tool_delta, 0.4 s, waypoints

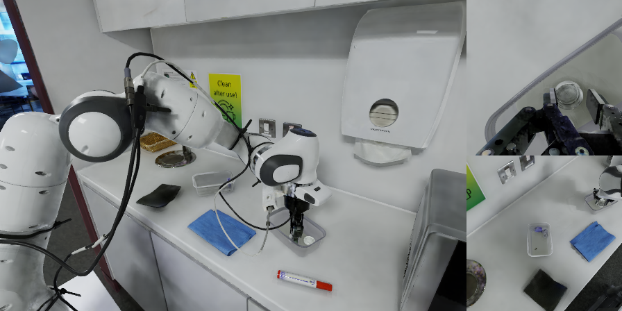R 167 556 596, 0 100 0, 12 0 99, 39. Camera 574, -2 42 91, 100 4 0

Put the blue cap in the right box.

R498502498500500500501
